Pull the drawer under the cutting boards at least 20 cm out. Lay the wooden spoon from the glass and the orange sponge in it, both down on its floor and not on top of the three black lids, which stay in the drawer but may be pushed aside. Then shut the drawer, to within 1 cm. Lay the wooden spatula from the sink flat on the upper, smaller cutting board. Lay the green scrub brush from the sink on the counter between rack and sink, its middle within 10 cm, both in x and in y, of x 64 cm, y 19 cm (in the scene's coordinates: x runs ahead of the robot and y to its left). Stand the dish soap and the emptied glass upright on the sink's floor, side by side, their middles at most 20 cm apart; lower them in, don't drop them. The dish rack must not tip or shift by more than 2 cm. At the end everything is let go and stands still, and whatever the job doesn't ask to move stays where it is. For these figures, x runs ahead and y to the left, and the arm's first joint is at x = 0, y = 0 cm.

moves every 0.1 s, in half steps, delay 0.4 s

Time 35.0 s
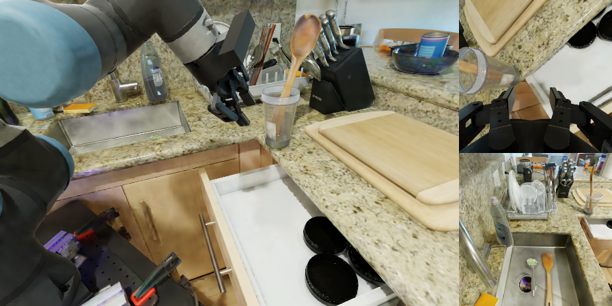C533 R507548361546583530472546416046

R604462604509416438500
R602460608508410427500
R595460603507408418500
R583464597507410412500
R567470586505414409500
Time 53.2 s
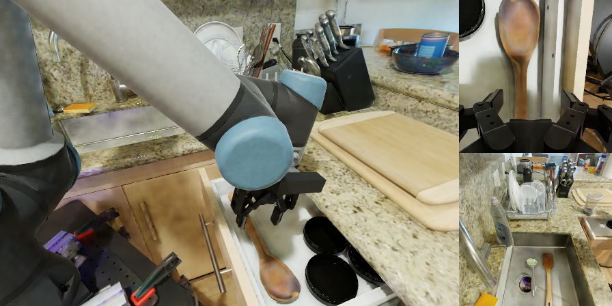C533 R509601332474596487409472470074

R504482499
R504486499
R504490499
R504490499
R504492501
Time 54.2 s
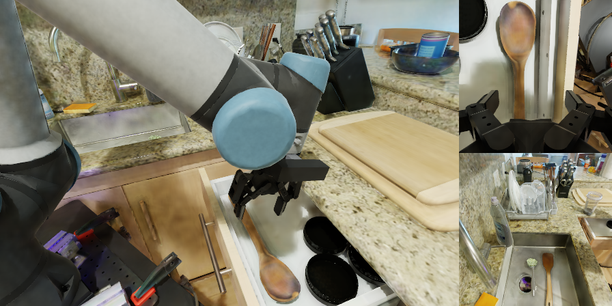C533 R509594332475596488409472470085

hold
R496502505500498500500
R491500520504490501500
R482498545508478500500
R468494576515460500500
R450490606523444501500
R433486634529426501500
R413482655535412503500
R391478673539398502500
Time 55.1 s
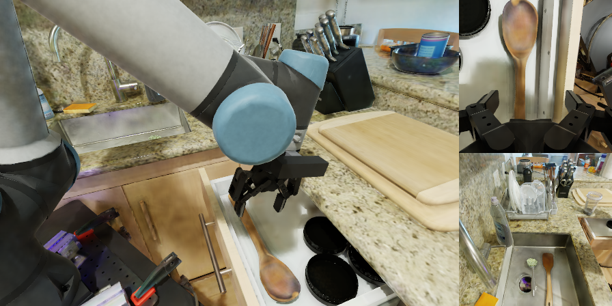C533 R509594334475596488410473466085

R371474684542386501500
R348472689546378502500
R329468690548372500500
R310466684550368501500
R349474635538398499500
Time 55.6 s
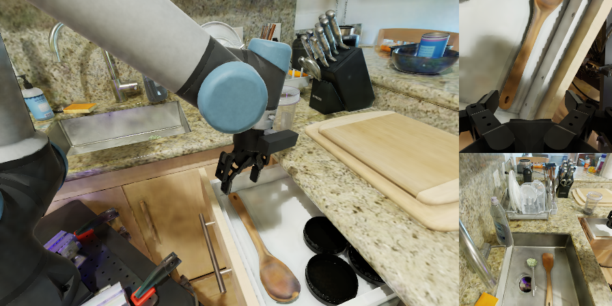C533 R499591354478597494430480431085

R339474625540396500500
R329472616540396500500
R309470614544388501500
R296468608544384499500
R292466594544384499500
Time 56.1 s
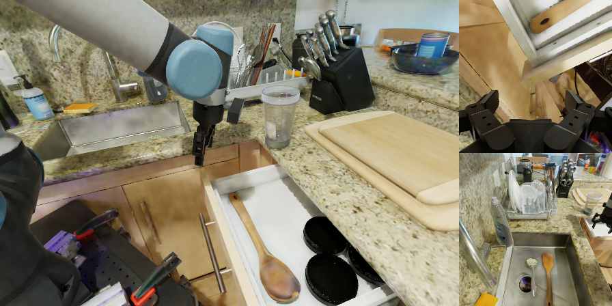C533 R475586381479598504486501401085

R301468578542392501500
R315470561540402500500
R339474546535416501500
R368480532529432501500
R404486520521450500500
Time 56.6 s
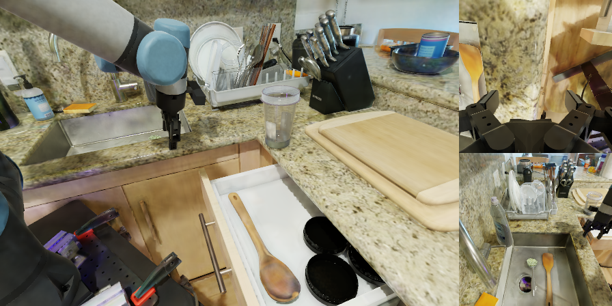C533 R448582398474596512541522412085

R436492509513468500500
R463498505506482500500
R479500502504490501500
R488502498
R492502498
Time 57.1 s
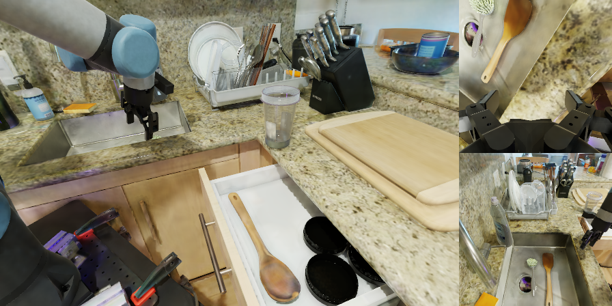C533 R426578406468593517572535441085

R494502498
R496502499
hold
hold
hold
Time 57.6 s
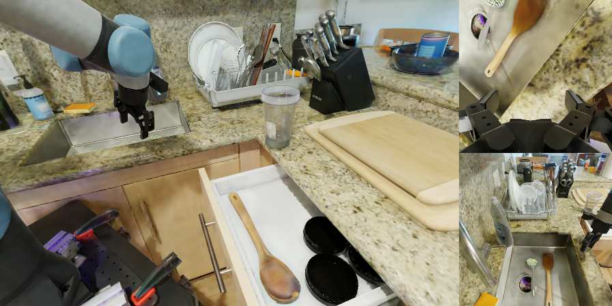C533 R423577406467593517575537446085

hold
R501500504500498500500
R496496520504490499500
R491490543509478499500
R484482572517464499500
R473476605523448499500
R460472634531434501500
R443470662537420501500
R423470683544408501500
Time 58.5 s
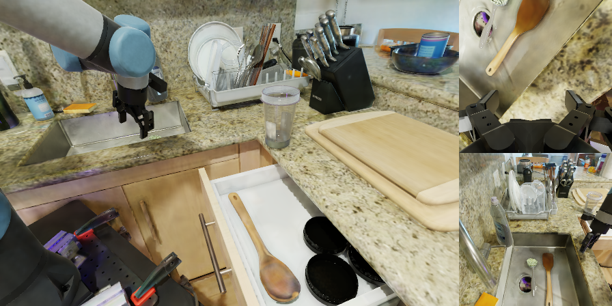C533 R421577408466592517578538450085

R402474700549400503500
R378480709554392502500
R353488714560388504500
R379494663545414504500
R364500660549412505500
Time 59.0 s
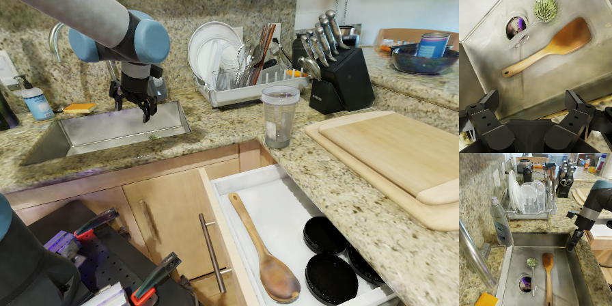C533 R415573428459589519589543487085

R344506656551410505500
R319512661556404507500
R295520658560400508500
R337518619548422507500
R330522606548424509500
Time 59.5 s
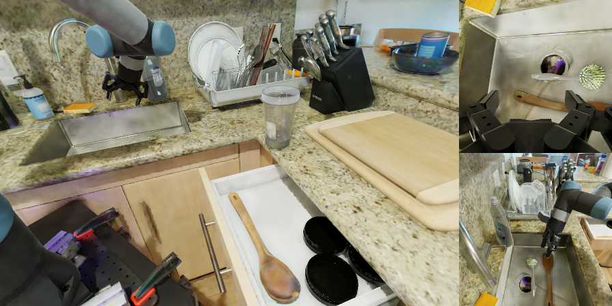C533 R396571456448583518580541544085

R328526595548428509500
R319530588547428511500
R319532577547430511500
R333532563543438511500
R359528548535448509500
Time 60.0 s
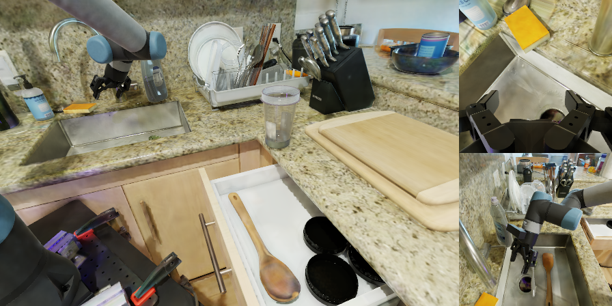C533 R369573477437577513549525584085

R396522532525462506500
R433516521517476505500
R461510511510486503500
R481508507504494501500
R490506505
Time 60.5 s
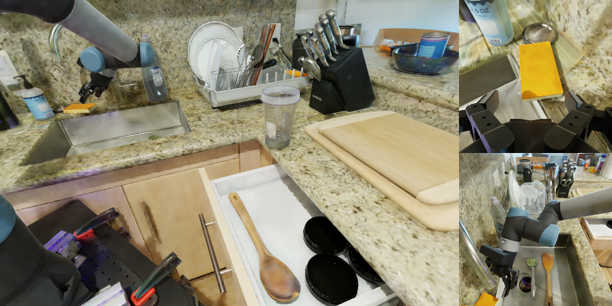C533 R344577488430571508516505599085

R496504505
R499504504
R501502503
R501502503
hold
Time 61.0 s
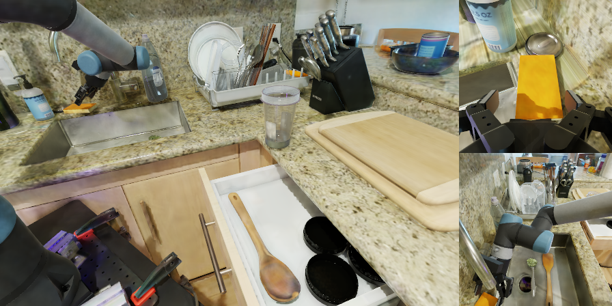C533 R338578489428569506508500600085

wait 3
R495504503
R487508507
R480514510500498500500
R475518513
R475522513
R476528511
R479530508
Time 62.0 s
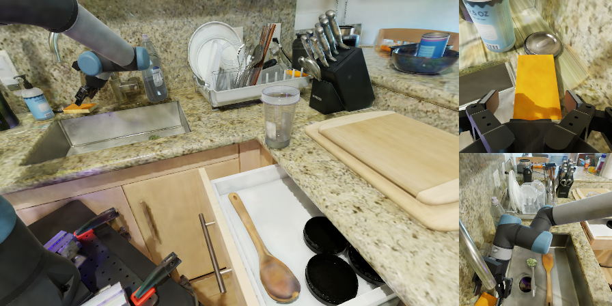C533 R337579490428570506508501600085

R483532507
R486530504
R489528503
R491520501502500501460
R494512500502500501460
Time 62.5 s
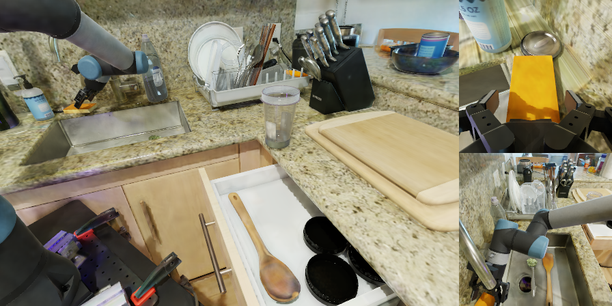C533 R334583492428570505508501600085

R496506501502500501460
R498504499
R498504499500498500460
R499504497500498500460
R499502497500498500460
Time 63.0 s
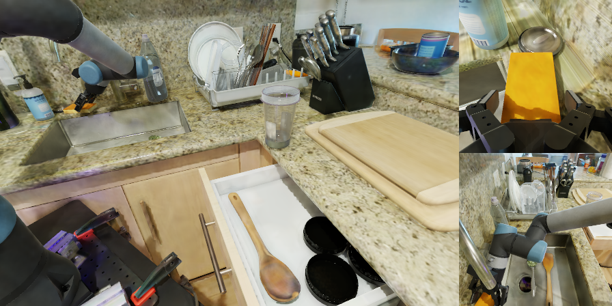C533 R332586492428570505508500600080

R499502497500500500460
R498500499500500500460
hold
hold
hold
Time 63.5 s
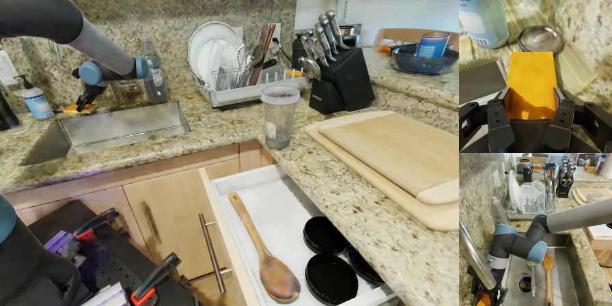C533 R332586492428570505507500600052

hold
R503490499
R505482497
R511472493
R516464490
R522458490
R526456489
R528458490
R528460492
R523468495
R518474497
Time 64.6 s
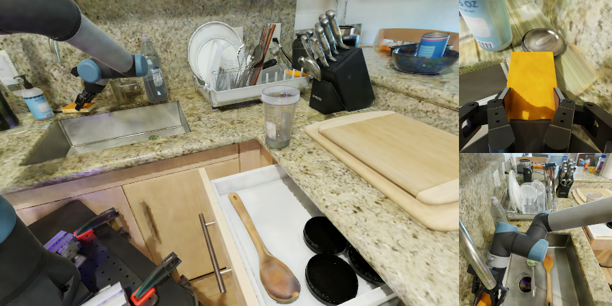C533 R333584491428570505507501600052

R513480500
R510484501
R510486503
R508488502
R506492502
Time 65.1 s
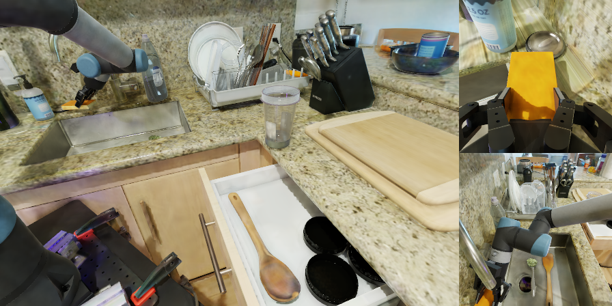C533 R335580489428570504507501600052

R504496501
hold
hold
hold
hold
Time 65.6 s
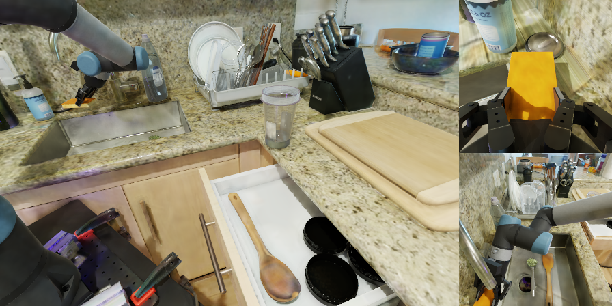C533 R336579489428570505507500600052

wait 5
R506502500498502499490
R534502498497510497490
R575500496494522492490
R627498490492536487490
R680494481489554482490
R729490465486570479490
R771488445484586476490
R719490449487570481490
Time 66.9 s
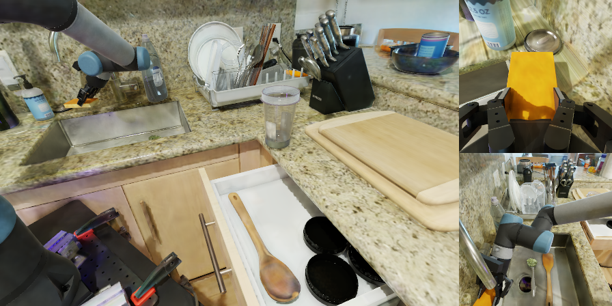C533 R340579489429570507511501599052

R740490429487580481490
R759490403488592479490
R709490417490576484490
R735490385489590482490
R749488354490604484490
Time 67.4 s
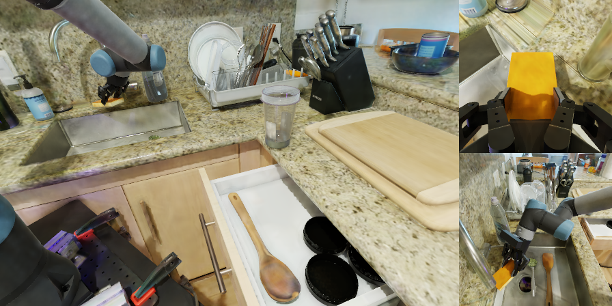C533 R372578484442578524544505590052

R700490376493586487490
R715490343495600488490
R716490312498610487490
R669492343499590489490
R672492313501600490490
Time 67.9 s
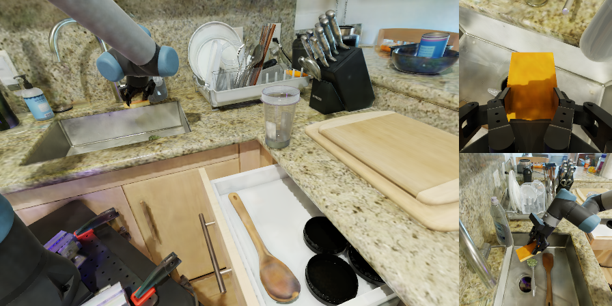C533 R407578469464585540579505561052

R665494290505608491490
R627494330504586493490
R621494308507594492490
R608496297509598492490
R597496283513602492490
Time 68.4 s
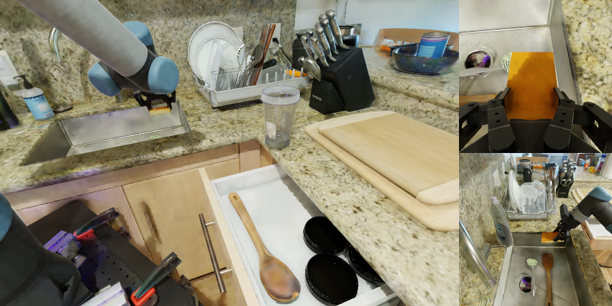C533 R436577445493587549599500515052

R583498283516600490490
R564498302516592490490
R546498334513576492490
R530498377510556495490
R519498420508536496490
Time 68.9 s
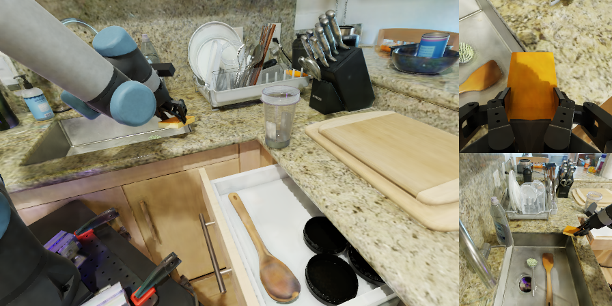C533 R454576415521585549594497465052

R511498453505520497490
R506498475503512499490
R504498487501506498490
R504498493
R503498497
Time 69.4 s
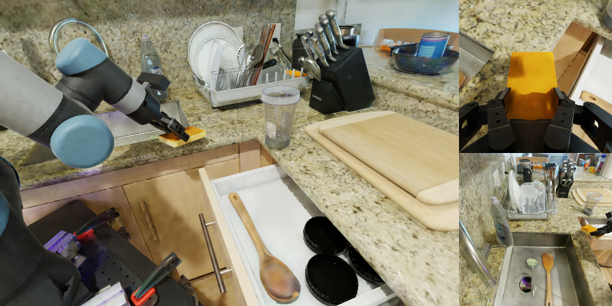C533 R461576392541581543575497434052

hold
hold
hold
hold
hold
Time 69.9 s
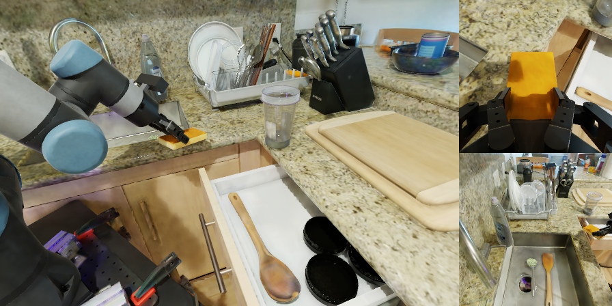C533 R461576390543580542572497431052

hold
R513504498502502501490
R550516486503512499490
R603534465504524499490
R658558437507538498490
R703580400508550496490
R669568410508542496490
R680578382508548494490
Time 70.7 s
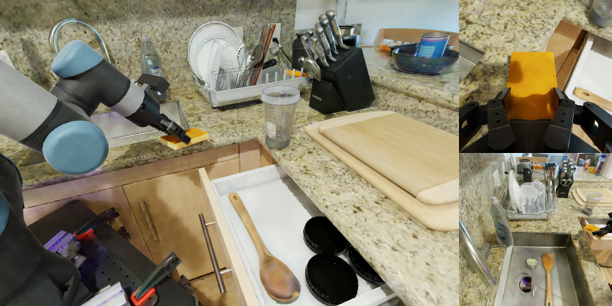C533 R464577389544580541571497430052

R675584358506550494490
R669588337506552494490
R648586335506550494490
R613570361504540495490
R572548403503528497490
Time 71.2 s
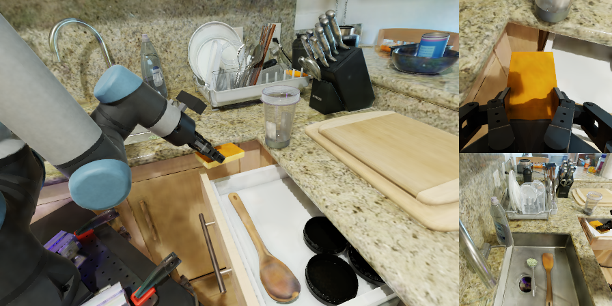C533 R489586377554577533554499416052

R541530442503516499490
R520516469501508498490
R511510485
R504506493
R503504497
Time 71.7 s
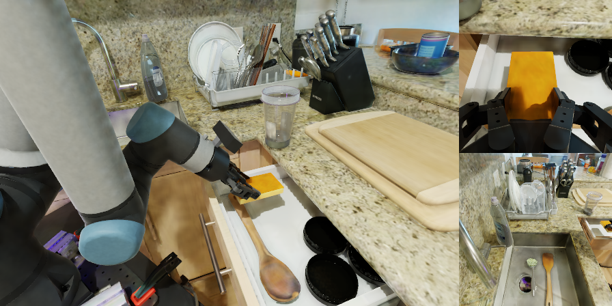C533 R510597355563575521532500405052

R501504498
hold
hold
hold
hold
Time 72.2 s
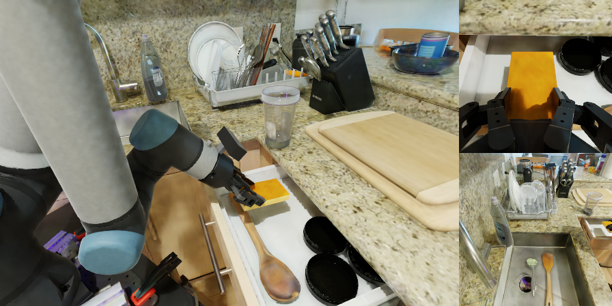C533 R511598353564574520530500405052

hold
R504506501
R508514502
R511524504
R515532505
R518534508
R522536509
R524536510
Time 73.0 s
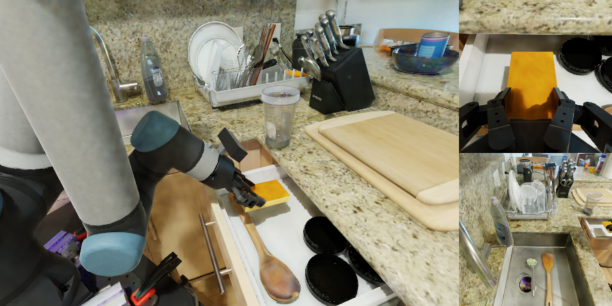C533 R511599353564574520530500405052

R526534510
R528532511
R530532512
R530532512
R530532512
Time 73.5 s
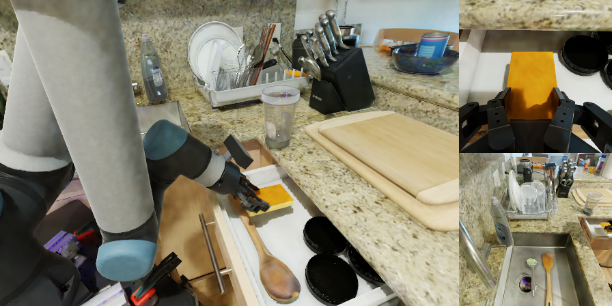C533 R514604354564574520531500405052

R530532512
R530532512
R524532510
R518532508
R513530506
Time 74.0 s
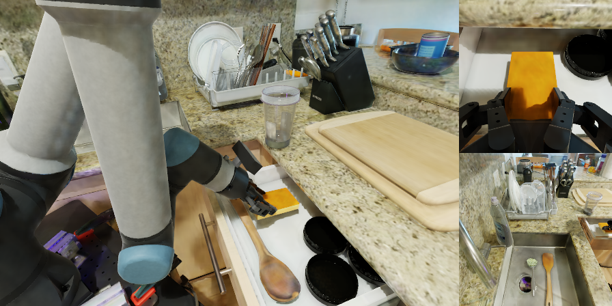C533 R519609356564574520531500405052

R509528505
R505520504500500500530
R503514503500500500530
R501508503500500500530
R499504502500500500530
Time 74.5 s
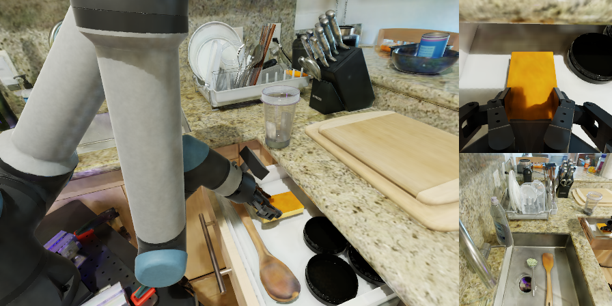C533 R523614357564574520531500405052

R499502502500500500530
R499502502500500500515
hold
hold
R494492498
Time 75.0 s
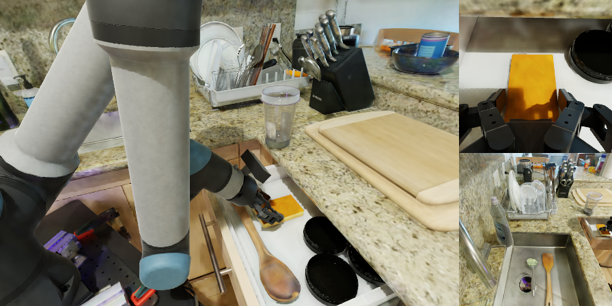C533 R523616357564574520531500405075

R490482497
R485474495
R481466494
R478462491
R476458490
R476458490
R476456490
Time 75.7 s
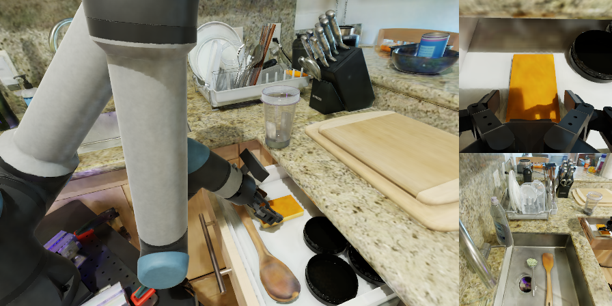C533 R522615357564574520531500405082

R478456491
R478456491
R478456491
R480456490
R480456490
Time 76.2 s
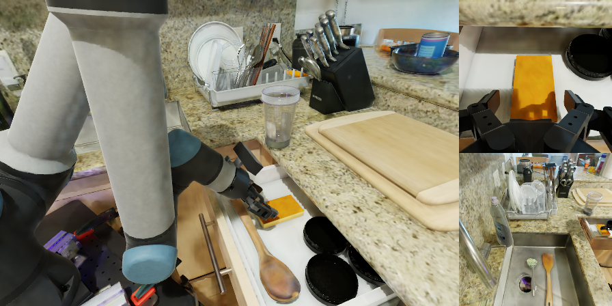C533 R519609356564574520531500405082

R480454490
R480454491
R480454491
R480454491
R482454492
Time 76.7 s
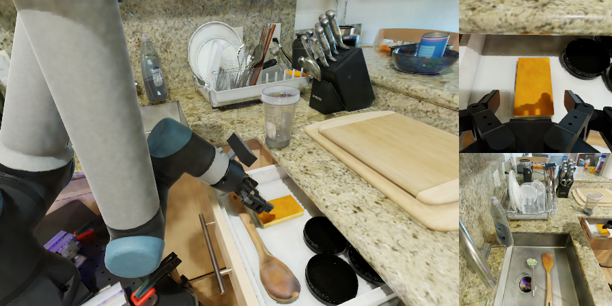C533 R516603355564574520531500405082

R482458492
R483462493
R487472494
R491482495
R495490496
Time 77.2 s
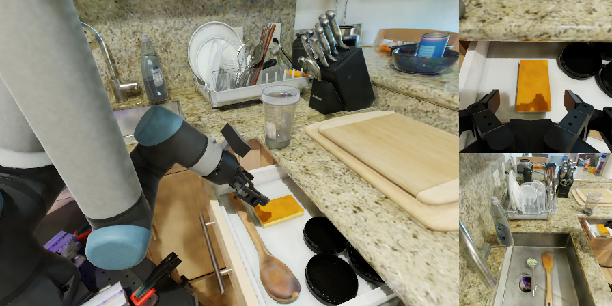C533 R513596354564574520531500405082

R497494495
R499496496
R499496496
R499498497
hold
